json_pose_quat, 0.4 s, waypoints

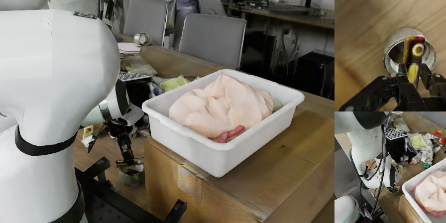R 409 267 80, 14 -11 -98, 62 78 0, 24. Camera -128 -343 721, 66 56 -50, 65 -76 0
{"arm": {"position": [0.409, 0.267, 0.080], "rotation": [0.084, 0.329, 0.940, -0.029], "gripper": 0.024}}

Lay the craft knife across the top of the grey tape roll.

{"arm": {"position": [0.408, 0.266, 0.075], "rotation": [0.083, 0.329, 0.940, -0.031], "gripper": 0.000}}
